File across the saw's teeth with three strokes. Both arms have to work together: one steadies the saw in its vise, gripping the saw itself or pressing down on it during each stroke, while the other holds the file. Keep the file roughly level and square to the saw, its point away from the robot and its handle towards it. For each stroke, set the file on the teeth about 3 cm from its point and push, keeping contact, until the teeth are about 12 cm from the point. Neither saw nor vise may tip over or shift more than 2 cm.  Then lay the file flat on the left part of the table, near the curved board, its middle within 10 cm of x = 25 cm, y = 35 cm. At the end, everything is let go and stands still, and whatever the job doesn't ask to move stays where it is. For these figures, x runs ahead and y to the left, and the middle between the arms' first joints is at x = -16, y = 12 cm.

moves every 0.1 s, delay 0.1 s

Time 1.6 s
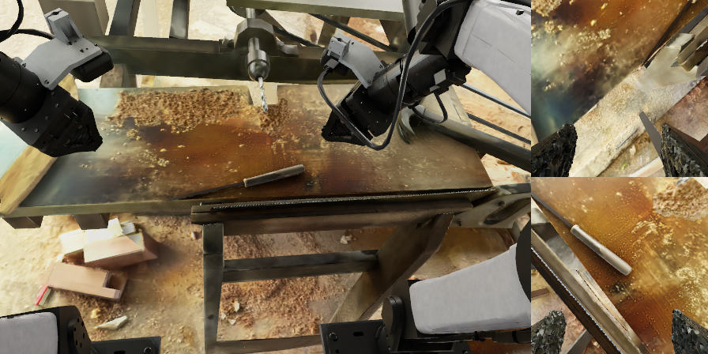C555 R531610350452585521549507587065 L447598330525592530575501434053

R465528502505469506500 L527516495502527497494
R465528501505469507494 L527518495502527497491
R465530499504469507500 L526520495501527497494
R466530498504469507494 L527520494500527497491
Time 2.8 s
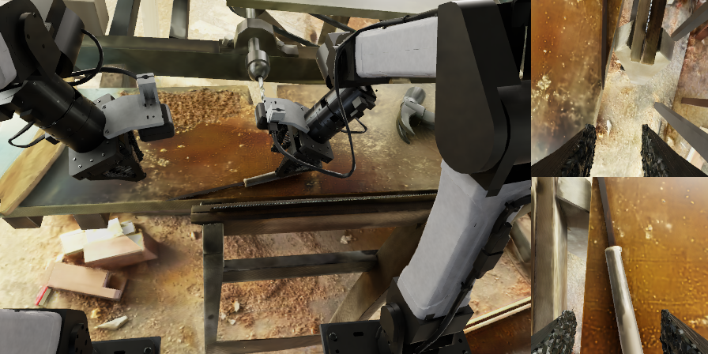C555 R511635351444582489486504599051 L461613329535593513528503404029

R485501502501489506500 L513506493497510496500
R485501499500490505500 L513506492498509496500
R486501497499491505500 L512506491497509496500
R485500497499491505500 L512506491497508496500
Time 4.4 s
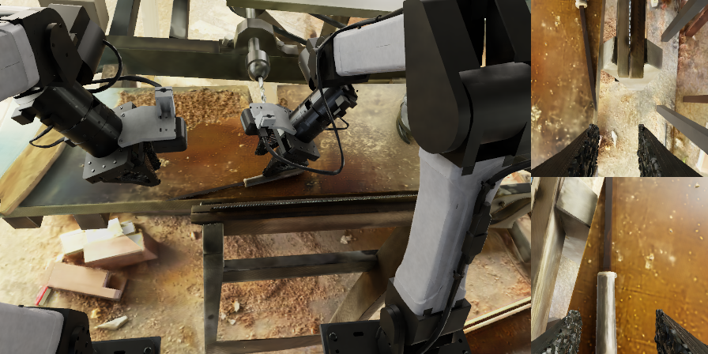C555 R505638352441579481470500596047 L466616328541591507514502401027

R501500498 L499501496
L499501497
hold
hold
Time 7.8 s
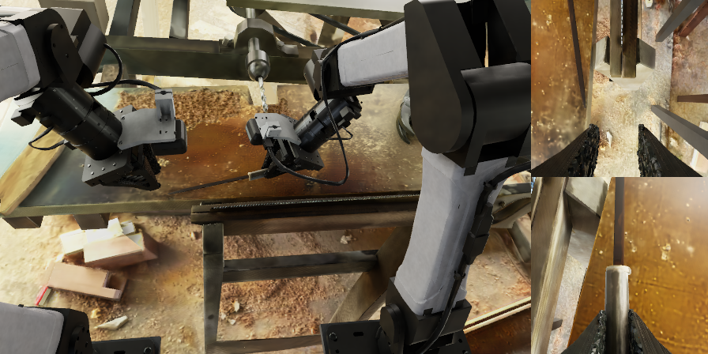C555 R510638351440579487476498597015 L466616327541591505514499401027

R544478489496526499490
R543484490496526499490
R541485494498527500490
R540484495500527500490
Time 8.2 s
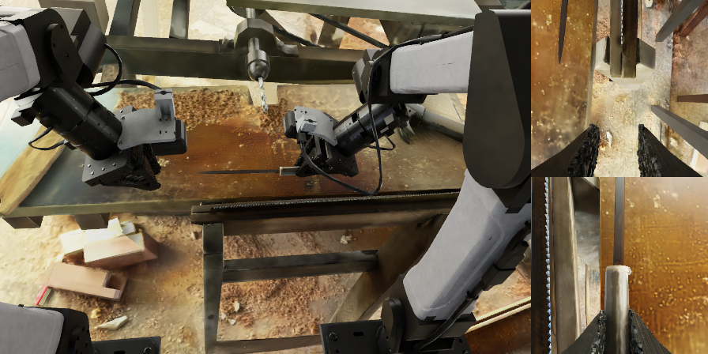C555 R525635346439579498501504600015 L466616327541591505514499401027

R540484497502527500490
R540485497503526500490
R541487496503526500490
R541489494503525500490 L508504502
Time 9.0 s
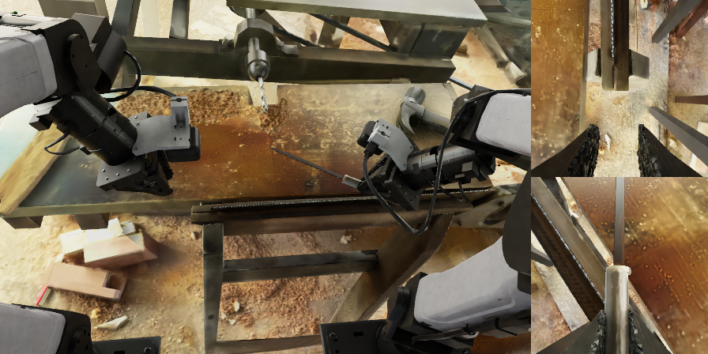C555 R552633339446579529551504586015 L473619326541591503510499401027

R539493487502523499490 L533520517502496501500
R539493485502522499490 L533520518502495500500
R538493483502521499490 L534520519502495500500
R537494482501521499490 L535519519502495500500
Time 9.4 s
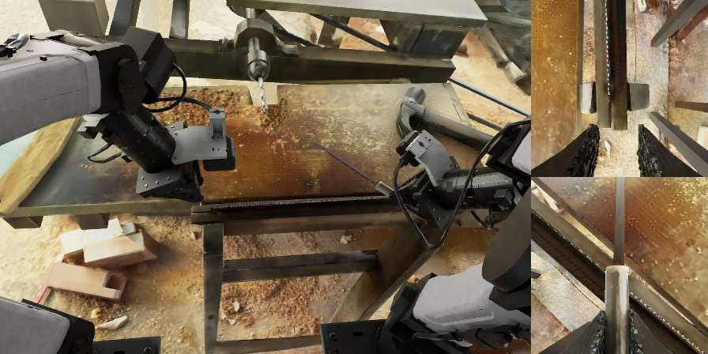C555 R566634334457579543572502569015 L483624327540592502510498401027

R535495480501519500490 L536519518502495500500
R533495479501519500490 L533518518503495500500
R533495479501519500490 L531516518503495499500
R532495479501519500490 L522511517503496499500
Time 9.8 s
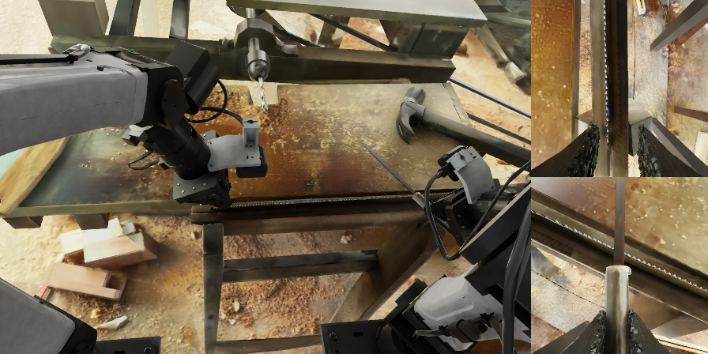C555 R579634328469579552587501549015 L493630328539592501511497401027

R532494480501518500490 L513506516503496499500
R520494487501512500490 L508502514504497499500
R518495489500510501490 L506500513504498499500
R517495491500510501490 L506500512503498499500
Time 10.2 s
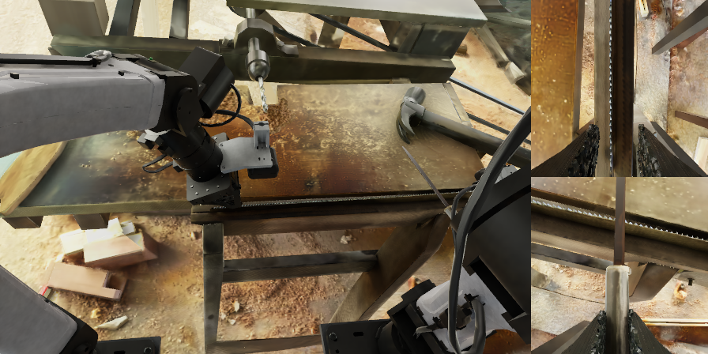C555 R588635323479579557594501534015 L495631329539592502513497401027

R521495490501511501490 L506501511503499499500
R519493493501509499490 L505501509
R518492496501508499490 L504499508
R518491498502507498490 L503497506
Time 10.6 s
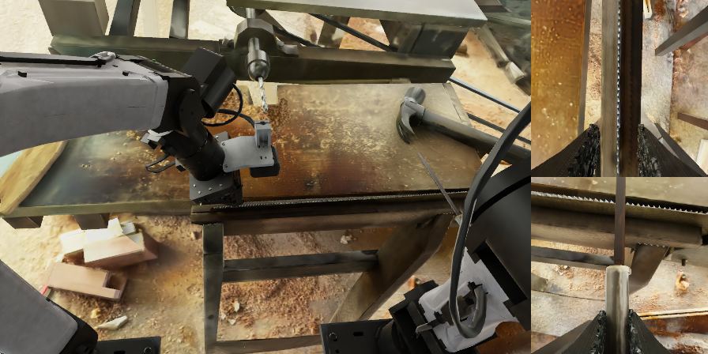C555 R591636319482579558597504525015 L495632331539592504514498401027

R519491498502507497490 L502497504
R520490498502507497490 L502498503
R520490499502506497490 L501499501
R520490499502507497490
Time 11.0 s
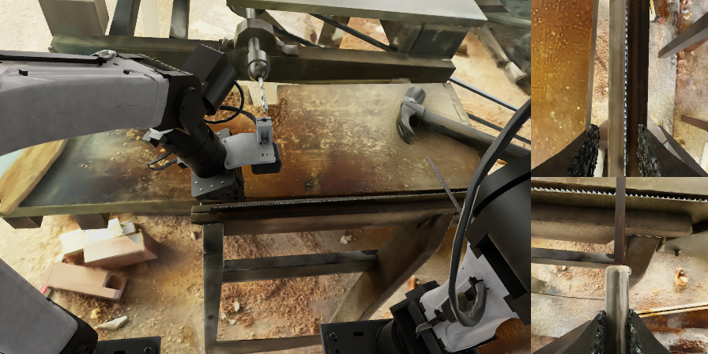C555 R594637317484579559598505520015 L496632332540592505514500401027

R521489500502507496490
R520487502502505496490
R517488503502504496490
R516488503502503496490
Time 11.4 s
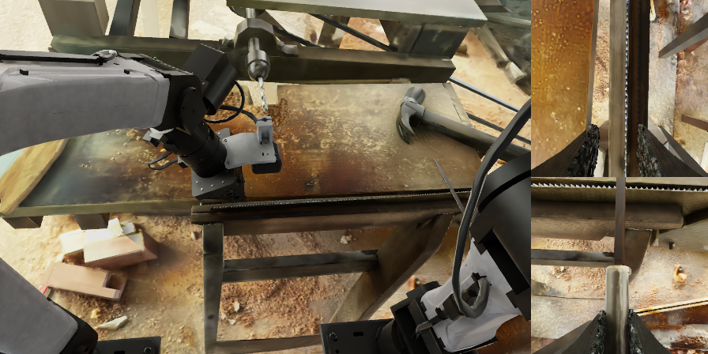C555 R595637317486579559598505517015 L496632332540592505514500401027

R515487503502503496490
R515487503502503496490
R515487503502503496490
R512489503501503497490
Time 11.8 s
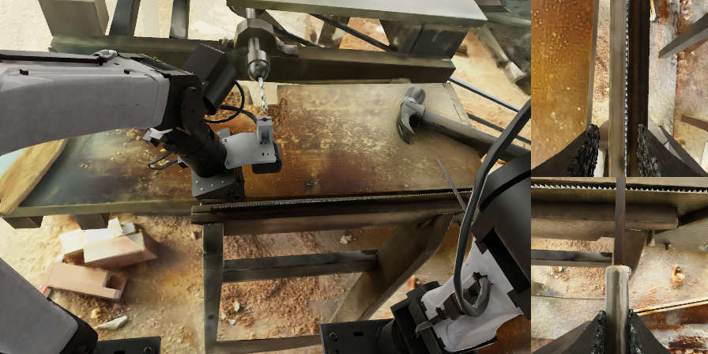C555 R597636317487579560599503516015 L496632332540592505514500401027

R506493502
R502496501
R501497501
R501497501
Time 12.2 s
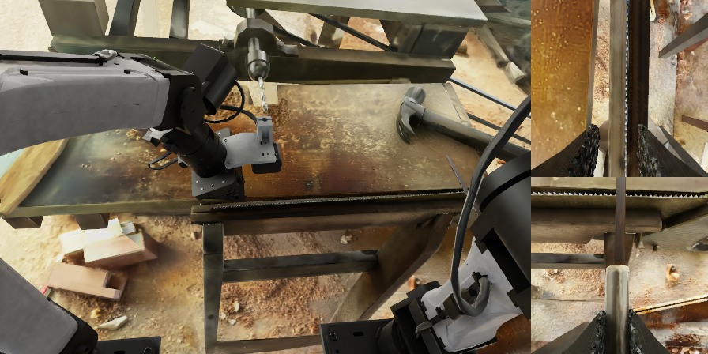C555 R599635317489579560599503514015 L496632332540592505514500401027

R501497501
hold
hold
hold
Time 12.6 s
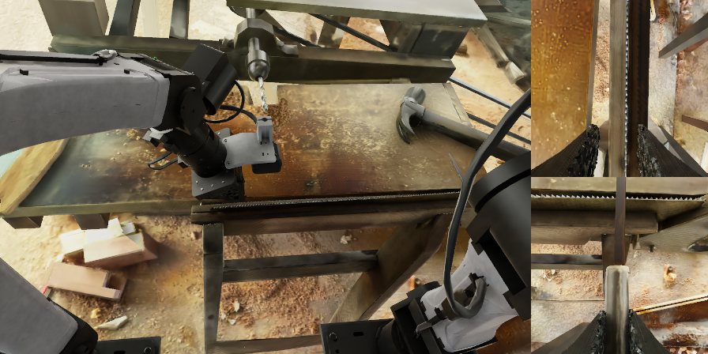C555 R599634317491579560599501514015 L496632332540592505514500401027

hold
L500507498
L500514497
L500517496
L499520495
L498520494
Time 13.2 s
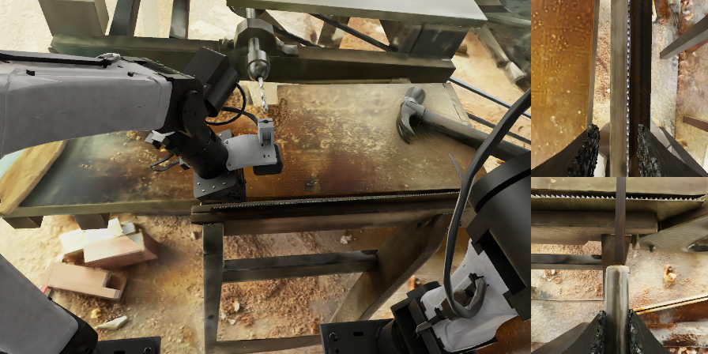C555 R599634317491579560599501514015 L497634332540591505513500401027

L498518496
L498515496
L498515496
L497516496
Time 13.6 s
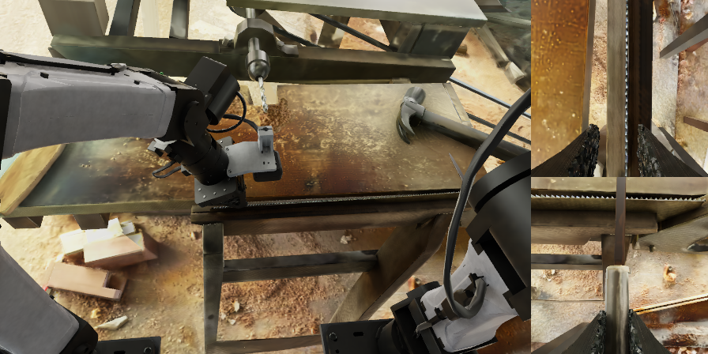C555 R599634317491579560599501514015 L497636332540591506513500401027

L497514495
L497514495
L497513495
L497512495499499501495
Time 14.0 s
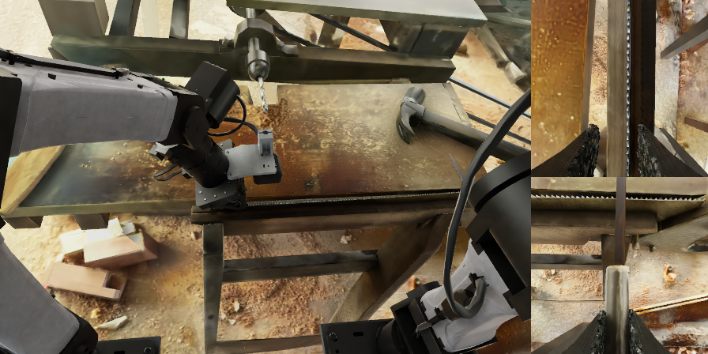C555 R599634317491579560599501514015 L497638333540591506513501401027

L496511494499499501495
L497509494
L496509494
L496508494
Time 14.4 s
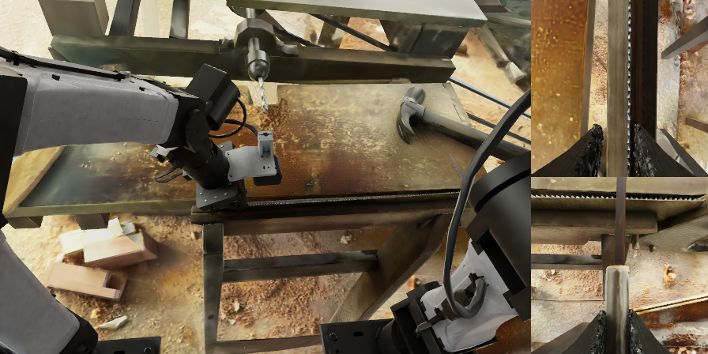C555 R599634317491579560599501514015 L497639333540591506513501401023

L496508494
L497506495499499501477
L499503499500499500477
L500500500500500500493
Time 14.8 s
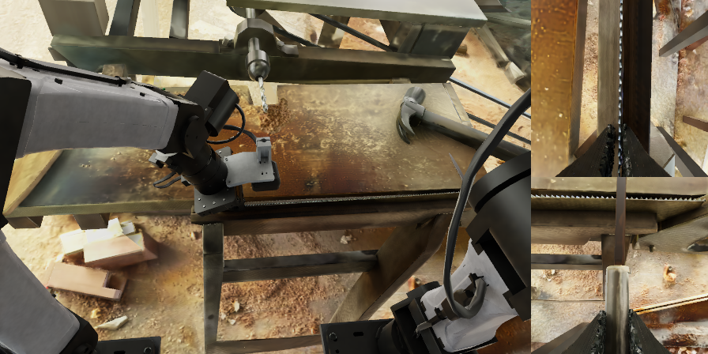C555 R599634317491579560599501514015 L496641330540592504514499401002

L500500502
L500500502
L500500502
L500500502
L500500502
L500500502
L500500502
L500500502
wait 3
R500508488
R502516476
R501522472
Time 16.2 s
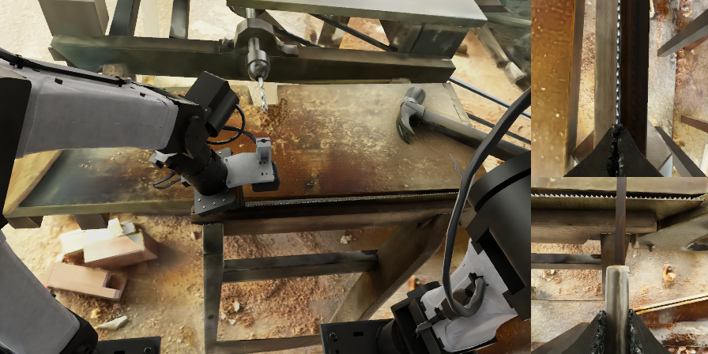C555 R601634315493579561599500511015 L496641330540592504514499401002

R496527475500497502490
R490526484496495502490
R488525490491495501490
R489522494489496501490
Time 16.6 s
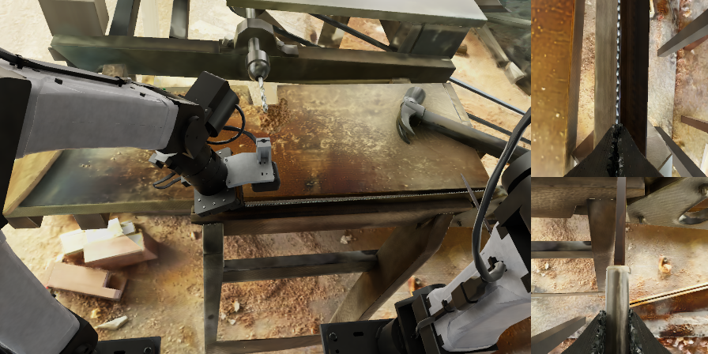C555 R603639308493581559599500511015 L496641330540592504514499401002

R491520496489497500490
R493516500491499500490
R493516500492501501490
R492516504492501501490
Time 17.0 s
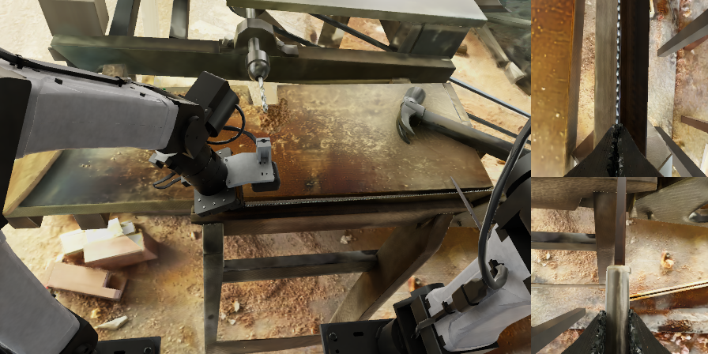C555 R602640311492583555599499515015 L496641330540592504514499401002

R492516507492502501490
R491516511492502501490
R492515513492503501490
R493515514492504501490
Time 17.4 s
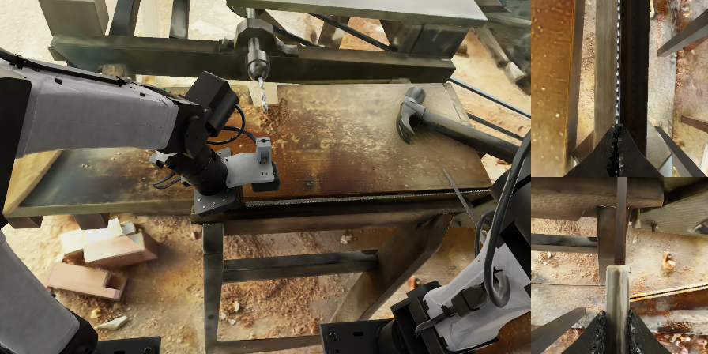C555 R600640316491584553599500517015 L496641330540592504514499401002

R494514515493504501490
R496514516493505500490
R497514517493505500490
R498513518493505499490
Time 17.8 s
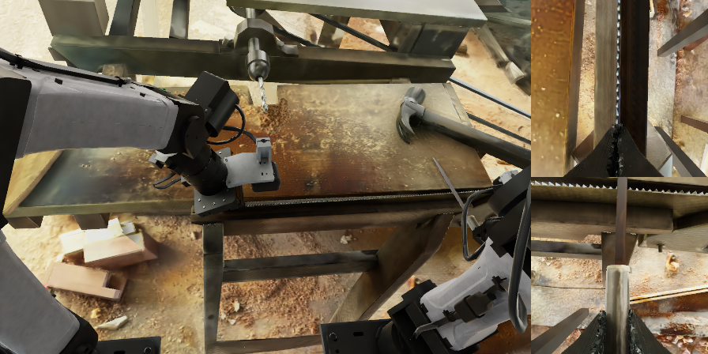C555 R597641324490586551598501518015 L496641330540592504514499401002

R500513518493505499490
R503512516493505499490
R505512514493505499490
R506507508498505499490
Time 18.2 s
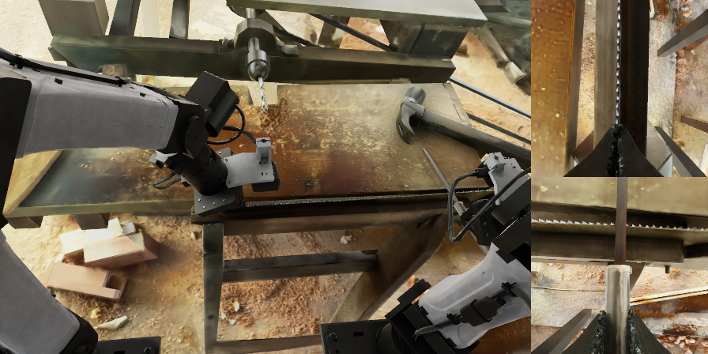C555 R595641330489587548598503518015 L496641330540592504514499401002

R506502503503505499490
R508497487507504499490
R509492475510503500490
R506494463509501499490
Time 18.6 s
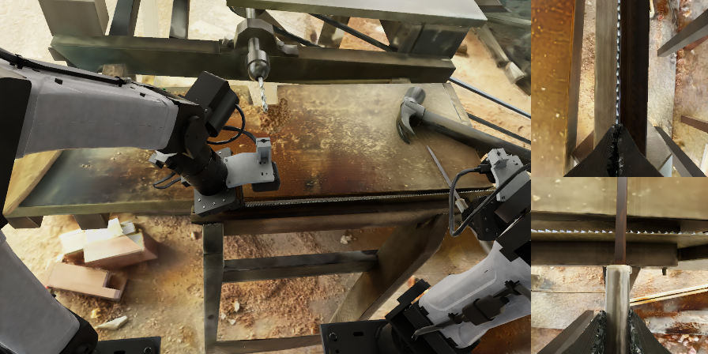C555 R598640329491586550599503513015 L496641330540592504514499401002

R498499459506497500490
R489506461503494502490
R487510462501493503490
R486512463501492503490
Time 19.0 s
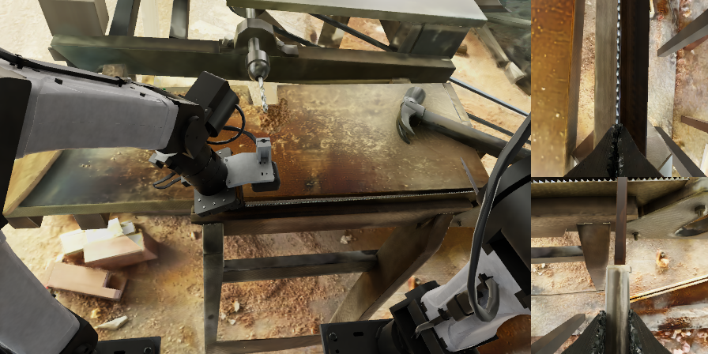C555 R604638315497584555600499507015 L496641330540592504514499401002

R486517473495492502490
R485522484490493502490
R485521494487493502490
R486521495486496503490
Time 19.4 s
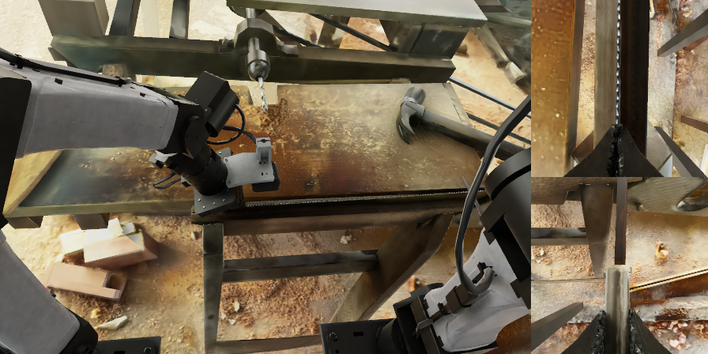C555 R603639309496586552599498511015 L496641330540592504514499401002

R488518497489499503490
R491517497490500503490
R492516501491501502490
R493516505491501501490
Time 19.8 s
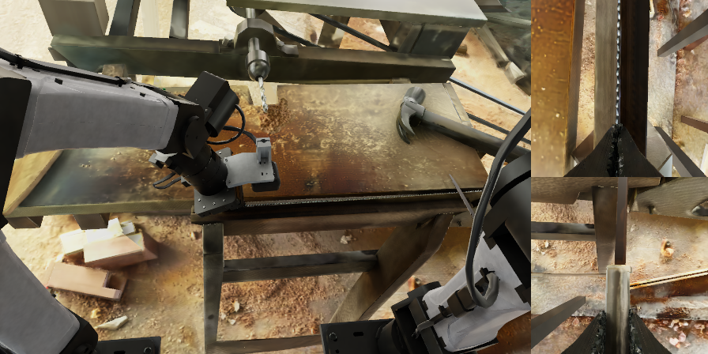C555 R601640311493587549599499515015 L496641330540592504514499401002

R493516510491502501490
R494516512491503501490
R495515513491504501490
R497515514491504500490
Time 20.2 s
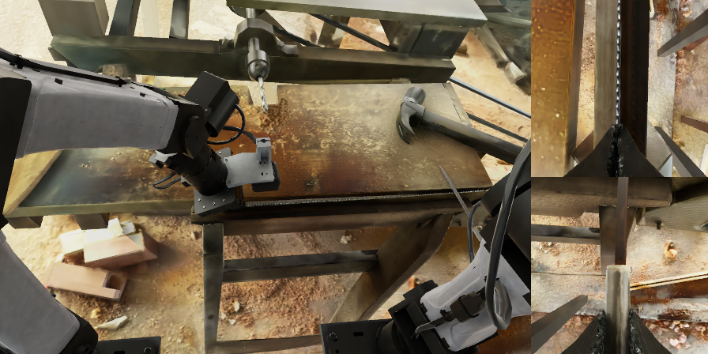C555 R599641318492589545598500518015 L496641330540592504514499401002

R499514515491505500490
R501514517492505499490
R503513518492505499490
R503512518493505498490
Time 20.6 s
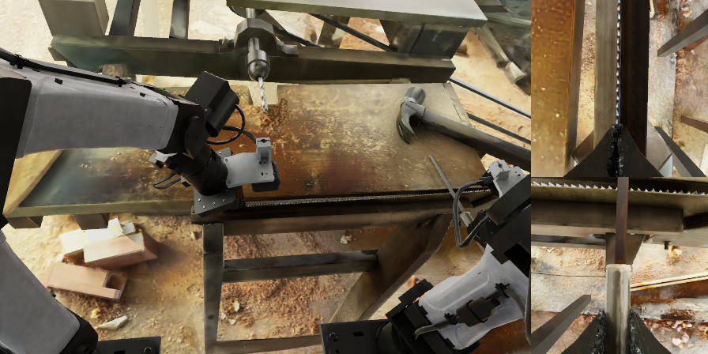C555 R596641325491590542598502518015 L496641330540592504514499401002

R505512516493505498490
R505511514493505498490
R507506508498505499490
R506501503503504499490
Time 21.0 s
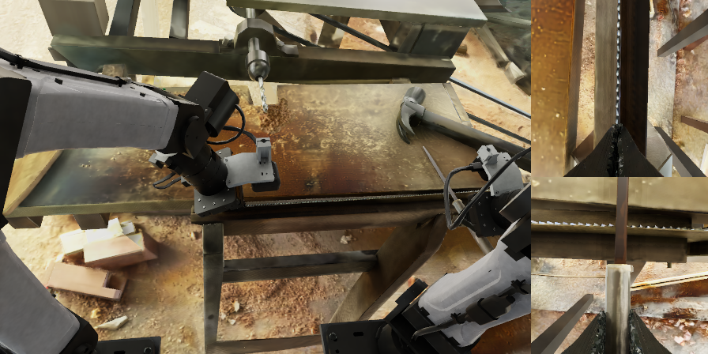C555 R595642331490592539599503517015 L496641330540592504514499401002

R508496487507504499490
R509492475511503500490
R506494464510501499490
R498500459506497500490
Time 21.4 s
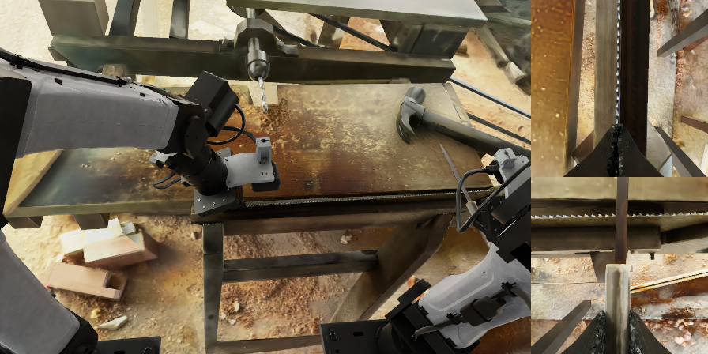C555 R600639326495589545600501509015 L496641330540592504514499401002

R491506461503494502490
R489510461501493503490
R489513462500492502490
R487518472494492502490
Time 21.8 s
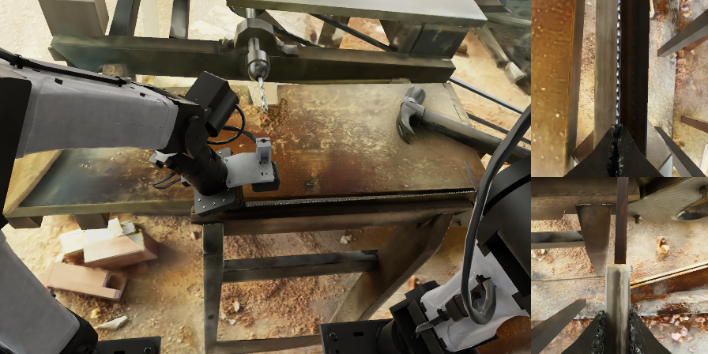C555 R604638311498588548600498507015 L496641330540592504514499401002

R484523483488493502490
R483524492485494503490
R484523493484496503490
R489519495488499503490
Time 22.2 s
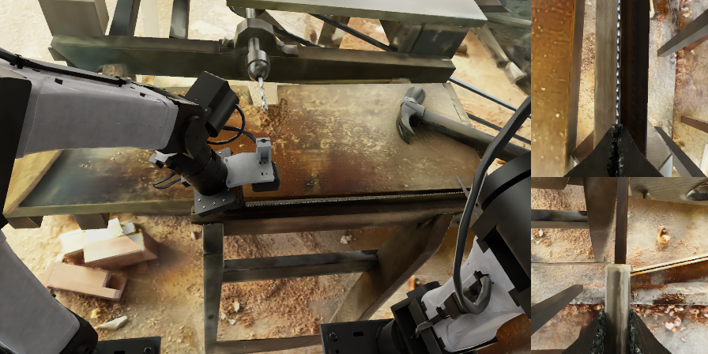C555 R602640310496591541599497514015 L496641330540592504514499401002

R491517496490501503490
R492517500491502503490
R493517505491502502490
R494516509491502502490
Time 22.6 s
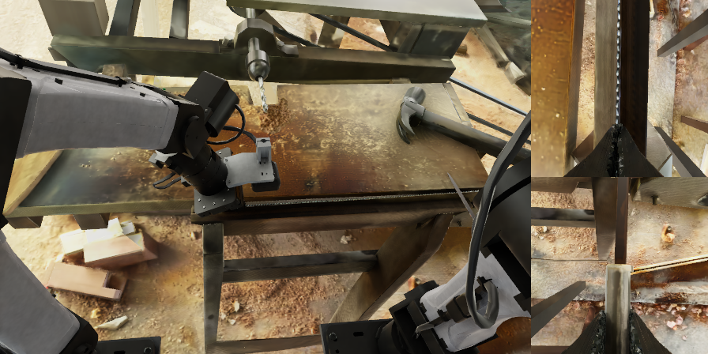C555 R600640313494592539599499516015 L496641330540592504514499401002

R495516512491503501490
R497515513491504501490
R500513515491504500490
R502512516491504499490
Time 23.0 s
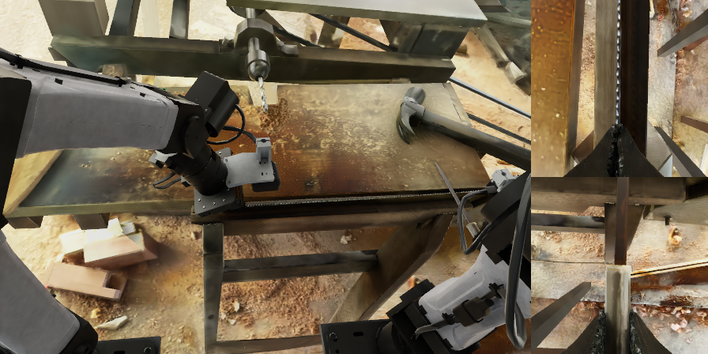C555 R597641320491593536598502517015 L496641330540592504514499401002

R503512517492504498490
R504512517492505498490
R504512518493505498490
R505511516493505497490
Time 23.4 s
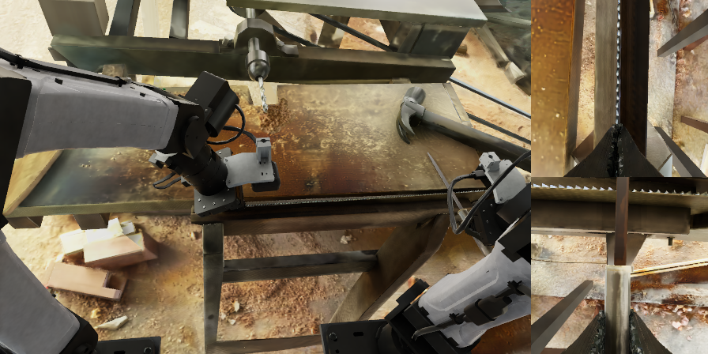C555 R596642327491594532598503517015 L496641330540592504514499401002

R505511515494505497490
R506505509499504498490
R507500504504504498490
R507488501508503499490
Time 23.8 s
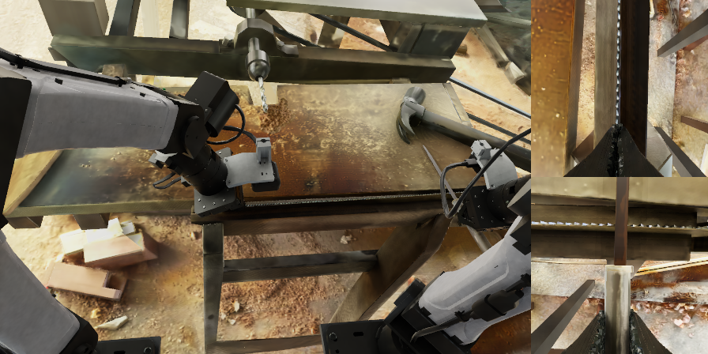C555 R595642330491595530599504516015 L496641330540592504514499401002

R506475501511503499490
R504478502510501499490
R500486502506499500490
R498496503503498501490
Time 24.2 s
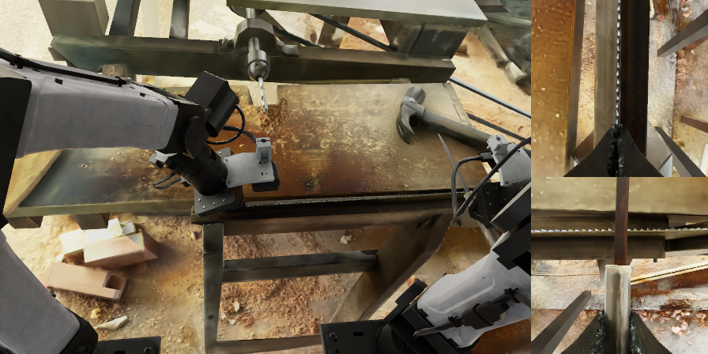C555 R597636330494592538599501512015 L496641330540592504514499401002

hold
R501500502
R502500502
R502500502
